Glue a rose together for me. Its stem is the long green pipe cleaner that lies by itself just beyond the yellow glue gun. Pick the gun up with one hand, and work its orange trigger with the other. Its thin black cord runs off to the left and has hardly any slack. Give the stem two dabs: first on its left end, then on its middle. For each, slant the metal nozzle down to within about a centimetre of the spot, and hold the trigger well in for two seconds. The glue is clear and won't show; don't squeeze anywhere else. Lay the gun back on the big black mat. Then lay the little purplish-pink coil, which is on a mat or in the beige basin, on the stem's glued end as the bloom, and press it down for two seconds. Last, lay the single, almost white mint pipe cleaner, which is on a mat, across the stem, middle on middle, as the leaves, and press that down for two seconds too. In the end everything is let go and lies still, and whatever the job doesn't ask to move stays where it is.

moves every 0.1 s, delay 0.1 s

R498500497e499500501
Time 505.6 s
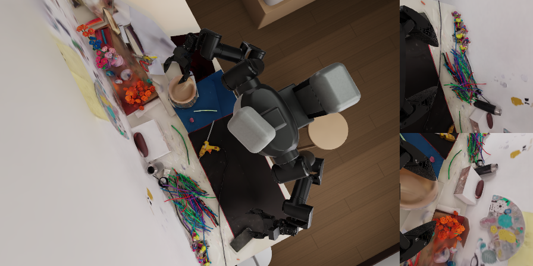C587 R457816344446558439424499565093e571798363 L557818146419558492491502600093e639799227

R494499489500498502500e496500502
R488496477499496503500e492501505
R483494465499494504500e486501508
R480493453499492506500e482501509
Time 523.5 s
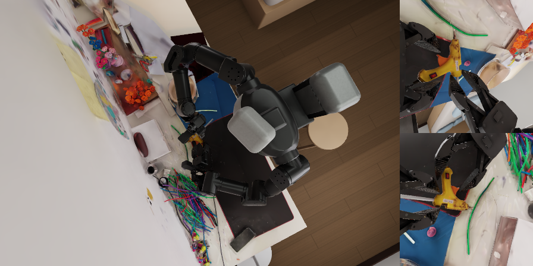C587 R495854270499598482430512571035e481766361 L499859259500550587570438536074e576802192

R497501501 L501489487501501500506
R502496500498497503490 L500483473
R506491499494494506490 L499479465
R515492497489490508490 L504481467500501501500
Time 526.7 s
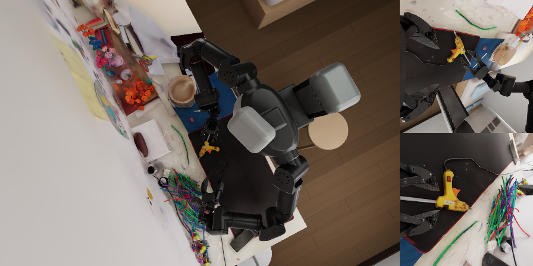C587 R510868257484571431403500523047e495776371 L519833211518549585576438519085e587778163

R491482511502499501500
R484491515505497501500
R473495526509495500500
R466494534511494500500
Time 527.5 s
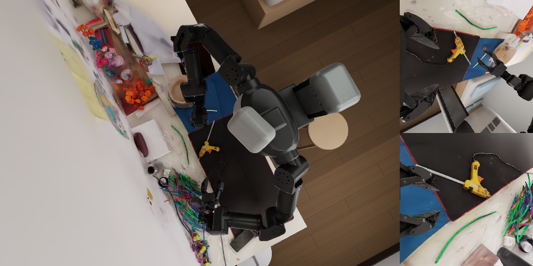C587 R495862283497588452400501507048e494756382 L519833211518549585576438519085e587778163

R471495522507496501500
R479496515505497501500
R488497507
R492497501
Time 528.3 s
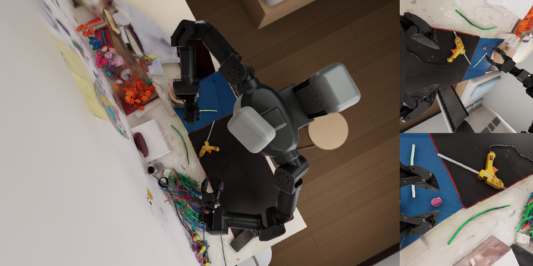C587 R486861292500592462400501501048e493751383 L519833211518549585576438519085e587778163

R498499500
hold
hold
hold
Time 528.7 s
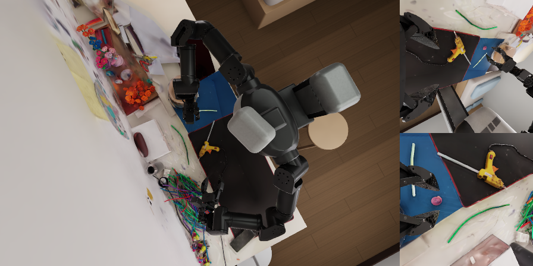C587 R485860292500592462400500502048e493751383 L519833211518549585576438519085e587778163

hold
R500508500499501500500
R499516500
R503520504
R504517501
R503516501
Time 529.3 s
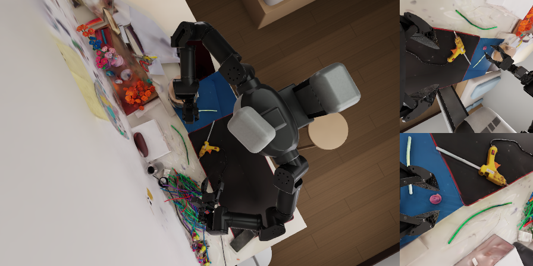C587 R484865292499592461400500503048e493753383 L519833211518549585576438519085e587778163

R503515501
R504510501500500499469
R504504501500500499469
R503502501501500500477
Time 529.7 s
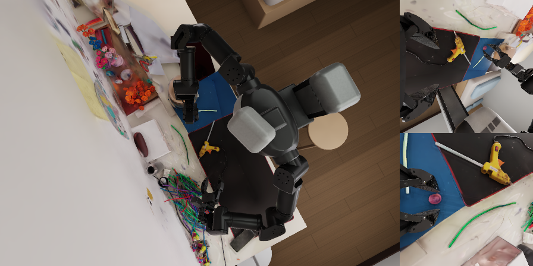C587 R484869292499592460400500503034e492755381 L519833211518549585576438519085e587778163

R503502501501500500492
R503502500500499500492
R503501500500499499492
R503502501
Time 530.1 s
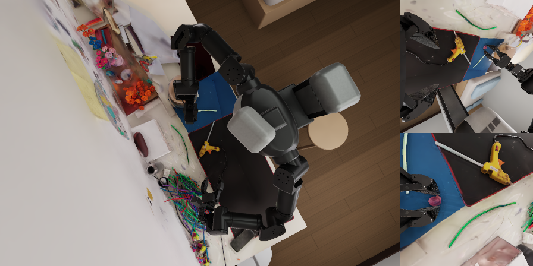C587 R484869292499592460400500502026e492755381 L519833211518549585576438519085e587778163

R501501501
hold
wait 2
R501488501
R501476501
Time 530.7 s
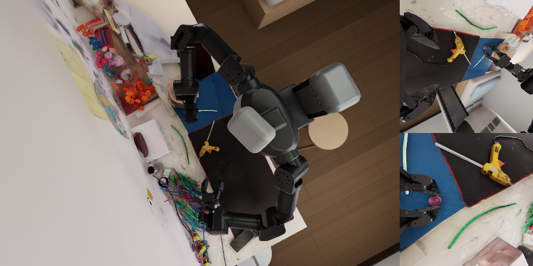C587 R485869292500592461400501502026e492755381 L519833211518549585576438519085e587778163

R496468480
R492466460
R491478439498499502490
R490491431498499502490
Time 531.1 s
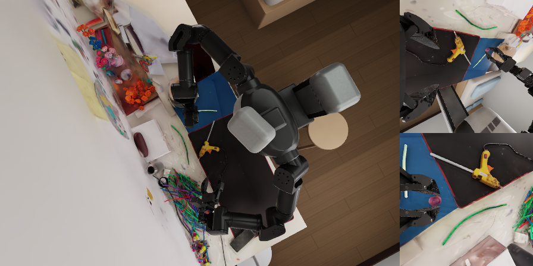C587 R485860284500593463400502503026e488755376 L519833211518549585576438519085e587778163

R492497428
R490498430
R491498429e486526439
R491499430e492524438
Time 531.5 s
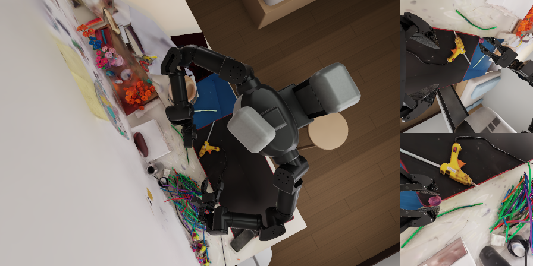C587 R483860257500593462400501502026e478764353 L519833211518549585576438519085e587778163

R494499430
R493500432
R492503443
R493508454
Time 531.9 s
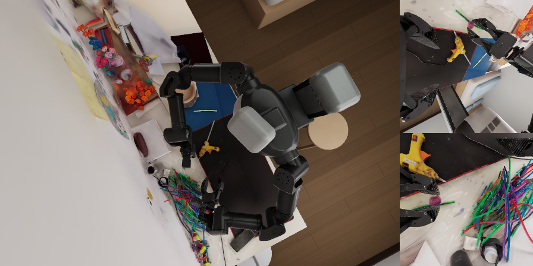C587 R481861230500592462400501502026e476771329 L519833211518549585576438519085e587778163

R495515477
R498518492
R498513500
R501504499
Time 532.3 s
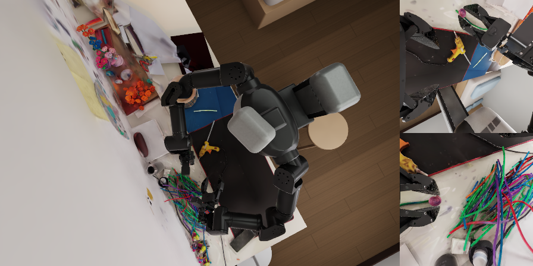C587 R479867222499592462400500502026e477773319 L519833211518549585576438519085e587778163

R500498497
R499498497
R499498497
R500498498
R500498498
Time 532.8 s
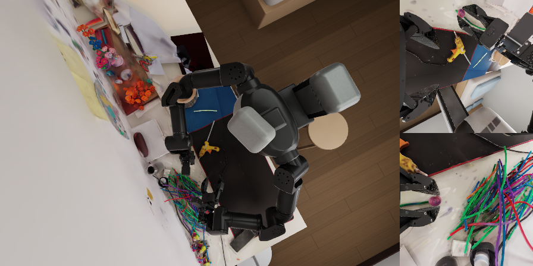C587 R479867222499592461400500502026e478774319 L519833211518549585576438519085e587778163

R500499499
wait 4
R500505499
R501510499
R502511501
R503510502
R501505501501500500514
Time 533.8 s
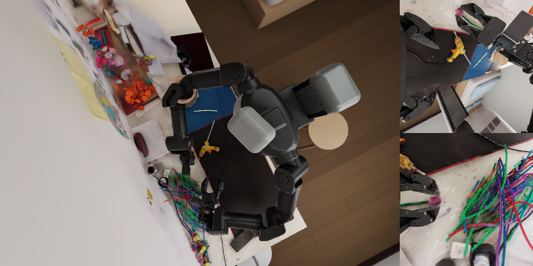C587 R479870221499592461400500502026e478775319 L519833211518549585576438519085e587778163

R501503502501500500511
R501502502500500500508
R500502502
R500502502
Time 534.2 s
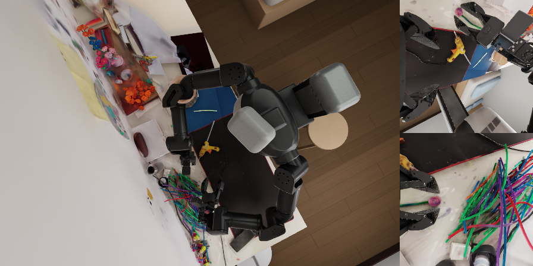C587 R480870221499592461400500502036e478775318 L519833211518549585576438519085e587778163

R500502502
R500502502
R500501502
R499501501
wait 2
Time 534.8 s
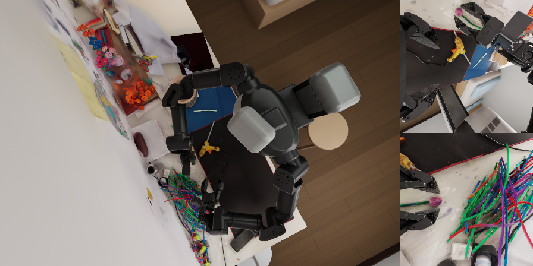C587 R479871222499592461400500502036e478775319 L519833211518549585576438519085e587778163

hold
R500495501
R500490502
R498488502
R497488500
R498492499500500500475
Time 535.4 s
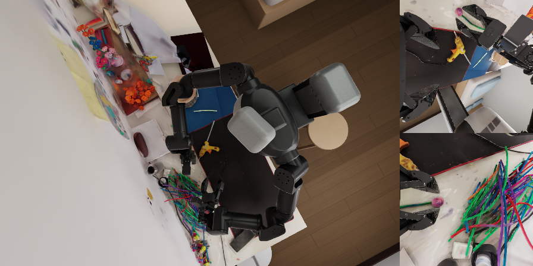C587 R480868223500592461400501502036e478774320 L519833211518549585576438519085e587778163

R498495498500500500475
R498497498500500500481
R499498498500500500493
R499498498
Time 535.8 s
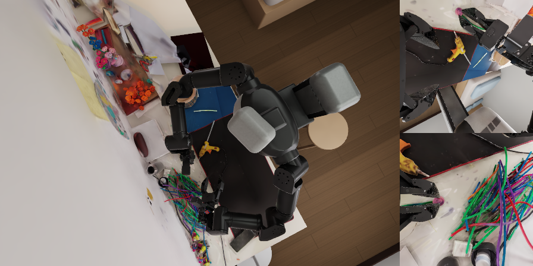C587 R480867223500592462400501502012e477774320 L519833211518549585576438519085e587778163

R499497498
R499498499
hold
R500502500
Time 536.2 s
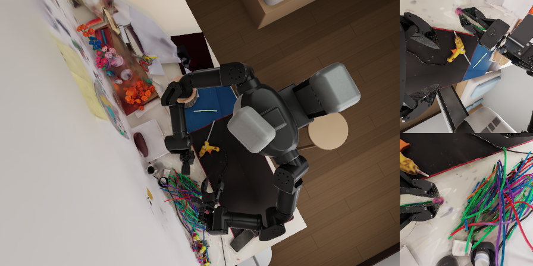C587 R479867223500592462400501502011e477774320 L519833211518549585576438519085e587778163

R500505500
R502509503
R505511508
R504509508
R502505506
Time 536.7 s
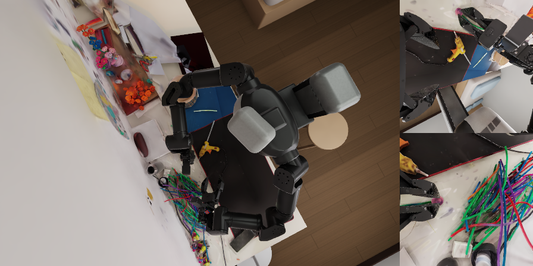C587 R480869223499592461400500502011e478774320 L519833211518549585576438519085e587778163

R502505505
R502505505
R502504505
R502504505
R502504505
R502504504
R502504504
R502504504
R502504504
R502504504
R502504504
R502504504
R502504504
R502504504
R502504504
R502504504
R502504504
R502504504
R502504504
R502504504
R502504504
R502504504
R502504504
R502504504
R502504504
R502504504
R500500500
R498496496
R498488496
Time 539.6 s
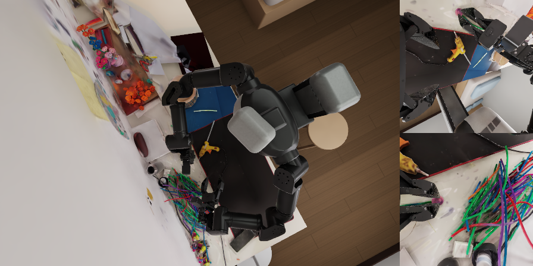C587 R480869223499592461400500503011e478774321 L519833211518549585576438519085e587778163

R499479497
R501482505498504501525
R503491516497509502525
R513499534497515502519
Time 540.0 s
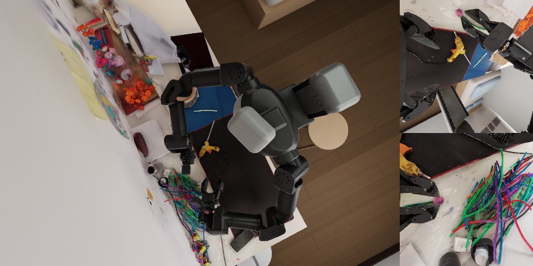C587 R480864225497592461400499507023e478774324 L519833211518549585576438519085e587778163

R519497542496520502507
R522498547496522502500
R522498548496523502500
R524499549496523502500
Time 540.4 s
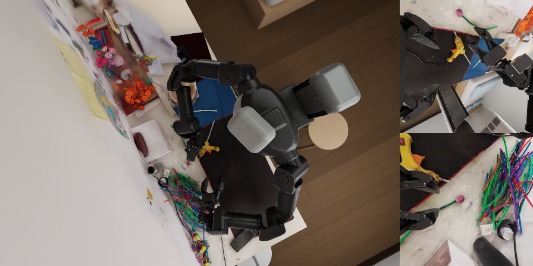C587 R485863242480589460407495536036e485782344 L519833211518549585576438519085e587778163

R523499549497523502500e535512551
R524499549497523502500e537509546
R523498548496523502500
R523499549496523502500
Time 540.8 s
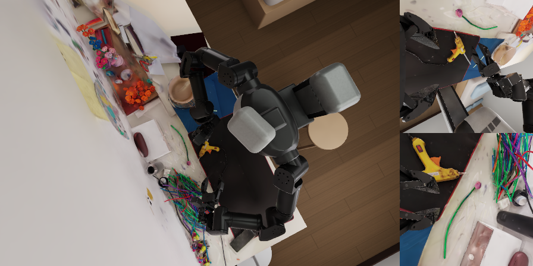C587 R492862260464586465423493563036e497786362 L519833211518549585576438519085e587778163

R524501549497523502500
R526502550497523502500
R525501551497523502500
R526501553497523501500
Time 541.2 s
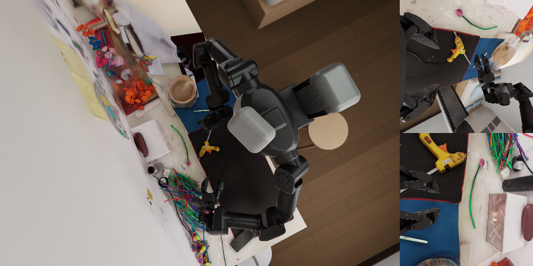C587 R500861282446581477454495589036e512785377 L519833211518549585576438519085e587778163

R525501552497523501500e541496523
R524502550498521502500e542496519
R521502547499520502500
R516502534499514501500
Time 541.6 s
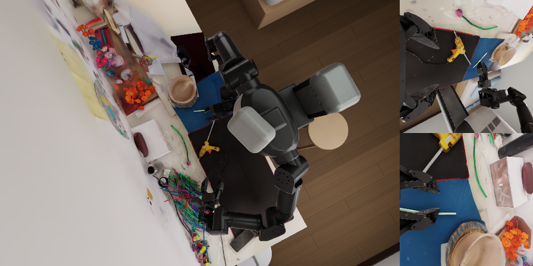C587 R508860302437577492485499599036e527784385 L519833211518549585576438519085e587778163

R511502522499510500500
R505501511499505500500e517497505
R501500502e513498504
hold
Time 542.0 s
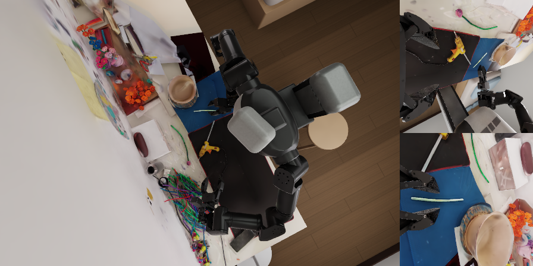C587 R512861310436577498496500600036e533782388 L519833211518549585576438519085e587778163

R498499498
R498499498
R498499498
hold
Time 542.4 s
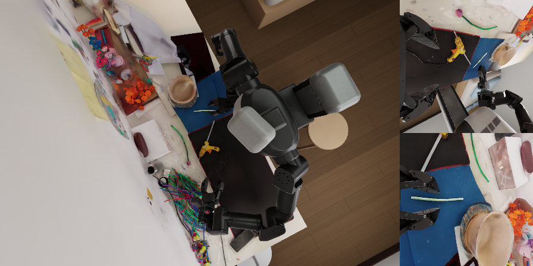C587 R512861310436577498497500600036e534782388 L519833211518549585576438519085e587778163

hold
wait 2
R492506499500500500483
R483513498500500501483
R483516499500501502487
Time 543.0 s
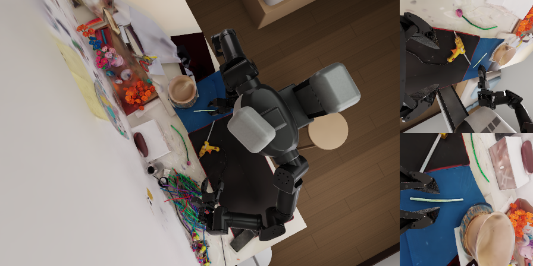C587 R511862310437577498497500600028e535783388 L519833211518549585576438519085e587778163

R489516499500501501495e512504499
R496510500e512501501
R500504504
R501502503
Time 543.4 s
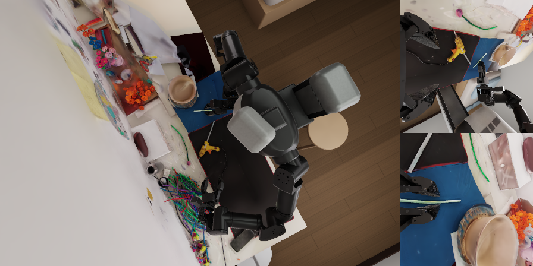C587 R507867309436576498497501600019e537784387 L519833211518549585576438519085e587778163

R500501502
R500501502
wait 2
R500502502
R501503502
R501503502
R501503501
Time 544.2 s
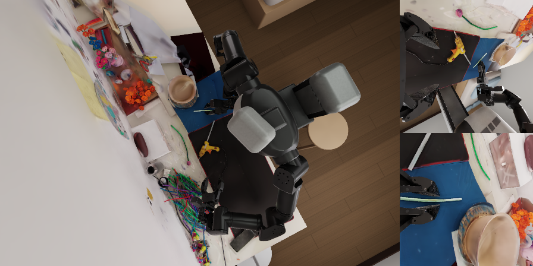C587 R507868310436577499498500600019e537784387 L519833211518549585576438519085e587778163

R500504500e512498502
R500504499e515499502
R501504501
R500503500
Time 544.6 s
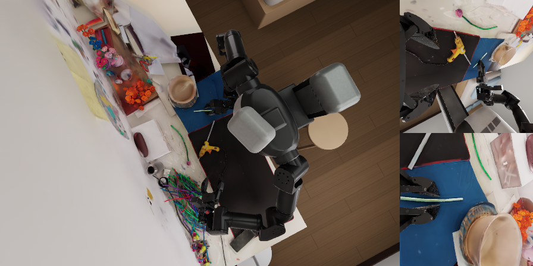C587 R507869310436577498498500600019e540784387 L519833211518549585576438519085e587778163

R500503500
R500504500
R500500500
R500500500
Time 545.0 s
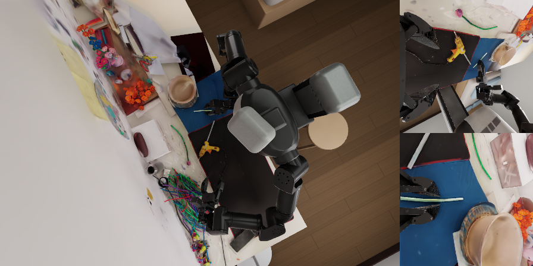C587 R507870310435576498498500600019e541784387 L519833211518549585576438519085e587778163

hold
hold
R500500500500500500487
R500500500500500500487
R500500500500500500491
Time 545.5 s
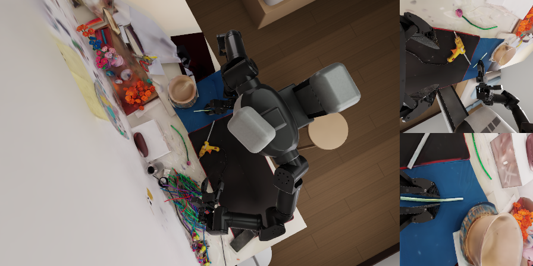C587 R507870310436576499498500600011e541784387 L519833211518549585576438519085e587778163

hold
hold
hold
R500488500
R500477500
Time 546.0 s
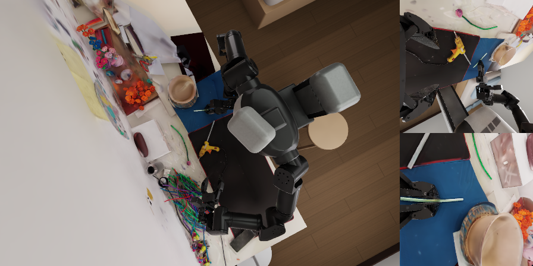C587 R507869310436577499498500600005e541784387 L519833211518549585576438519085e587778163

R493470487499497499500
R486469476500495498500e495498501
R471479460499493499500e495512490
R466493451499492498500
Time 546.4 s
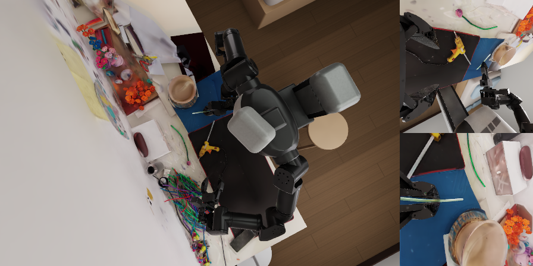C587 R504860304438578496491499600005e537783387 L519833211518549585576438519085e587778163

R460497445499491499500
R459496443498490499500
R459497444499490498500
R458498446500491499500e478526458
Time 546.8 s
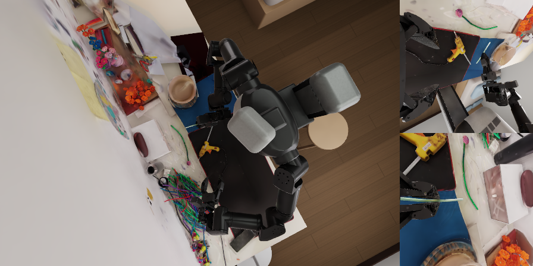C587 R491860283444582487476499597005e529793376 L519833211518549585576438519085e587778163

R458497446499491499500e478523456
R461498447499491498500
R466503458499493499500
R474509468499495499500
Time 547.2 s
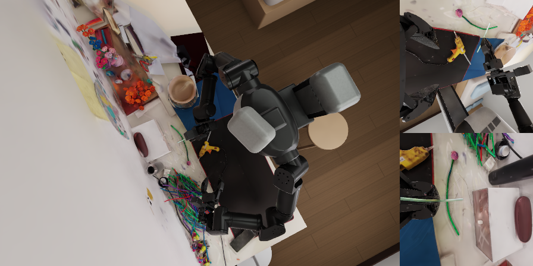C587 R477861262450584479462500593005e520801360 L519833211518549585576438519085e587778163

R488516485
R496518494
R501512499
R502504499
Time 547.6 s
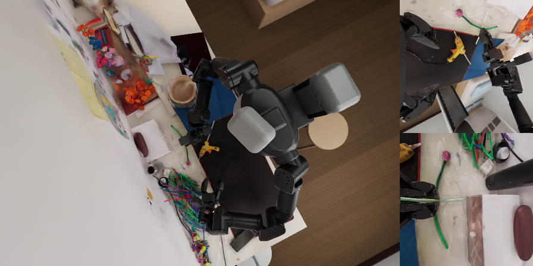C587 R472867257451584477459501591005e516803354 L519833211518549585576438519085e587778163

R501500498
hold
hold
hold
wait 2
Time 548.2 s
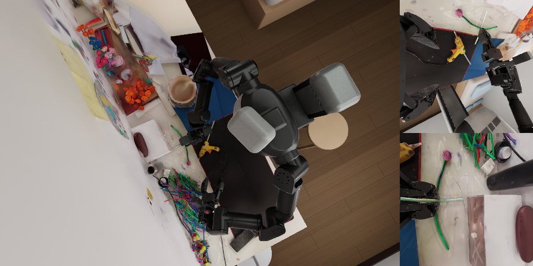C587 R472867256451584477459501591005e516803354 L519833211518549585576438519085e587778163

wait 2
R501506500
R502512500
R503513501
R503510501
R501505500501500500510
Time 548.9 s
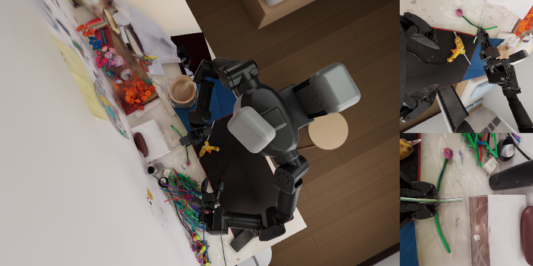C587 R472871256451584477459501591005e517803354 L519833211518549585576438519085e587778163

R501502500501500500510
R501501500500500500508
hold
hold
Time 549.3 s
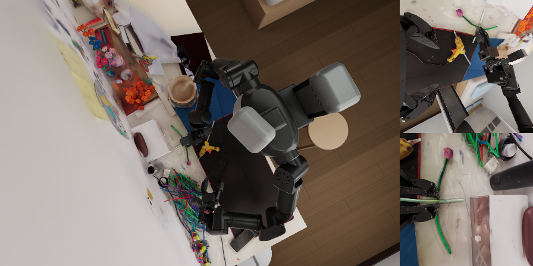C587 R472872256451584478459500591014e517804353 L519833211518549585576438519085e587778163

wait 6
R500495502
R501489503
R499490501500500500486
R498494498500500500486
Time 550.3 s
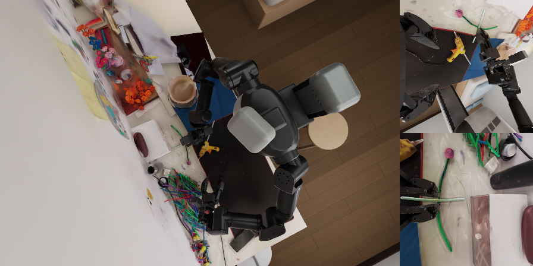C587 R473870257452585478459500591012e517803354 L519833211518549585576438519085e587778163

R497497498500500501492
R497496497
R498497497
R498497497
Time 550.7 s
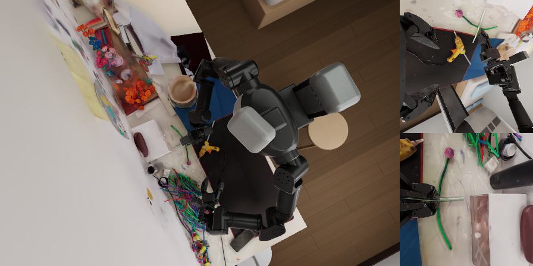C587 R473870258451585479459499591000e517803354 L519833211518549585576438519085e587778163

R499499497
R499502498
R502505501
R505507503
R506506503
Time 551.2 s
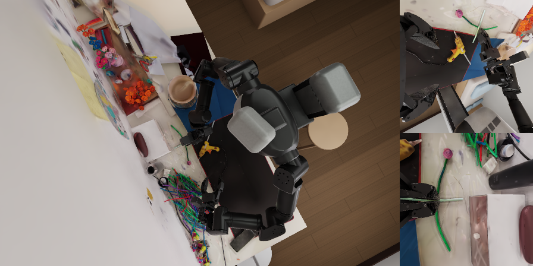C587 R473870257451584478459500591000e517803354 L519833211518549585576438519085e587778163

R504504503
R503504503
R503504502
R503504502
R503504503
R503503502
R503503502
R503503502
R503503502
R503503502
R502503502
R502503502
R502503502
R502503502
R502503502
R502503502
R502503502
R502503502
R502503502
R502503502
R502503502
R502503502
R502503502
R502503502
R502503502
R502503502
R502503502
R499500500
R496497499
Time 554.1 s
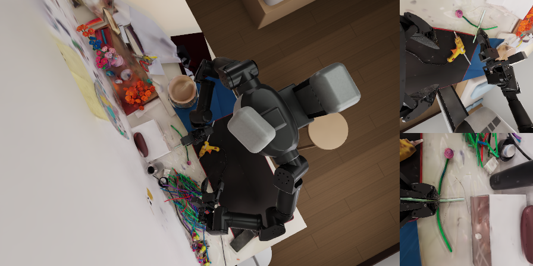C587 R473871257450584478459500591000e518803354 L519833211518549585576438519085e587778163

R496488499
R496480499
R492476503499498501540
R488477511498497501540
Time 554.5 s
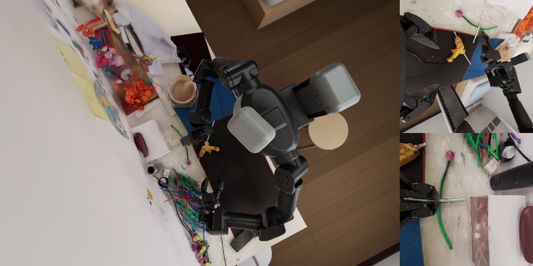C587 R474867258453585478458500591004e516802355 L519833211518549585576438519085e587778163

R484471522499495502540
R484465528499492502540
R482460533499490502540
R481457537500490502540
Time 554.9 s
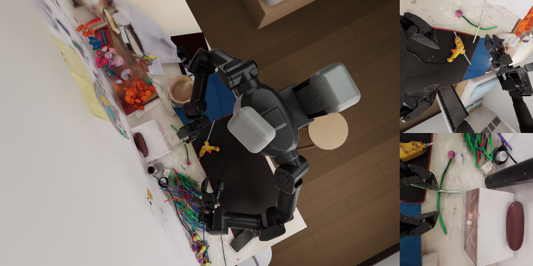C587 R470856267455585473449501586056e511793367 L519833211518549585576438519085e587778163

R481460533500492502529
R483465528499493502516
R488475520500494502506
R490482515500496502500
